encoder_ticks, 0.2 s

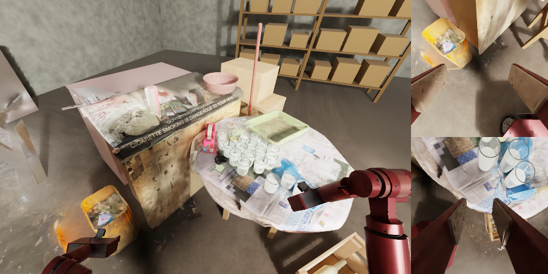R joints 151 -80 -91 -94 12 112 -14, 580 -340 193, 42 2 -91, 26 -96 10, 29. L joints 62 89 -74 -77 9 52 -20, 545 401 -39, 59 0 -80, -1 -100 -1, 74. Base. Camera 220 -2 762, 79 0 -62, 0 -100 1
3762,1143,1013,979,2186,3327,1887,29,2758,3064,1211,1172,2145,2641,1823,74,0,0,2048

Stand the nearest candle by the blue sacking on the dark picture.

3762,1143,1013,979,2186,3326,1887,29,2758,3064,1211,1172,2145,2641,1823,73,10,-3,2056
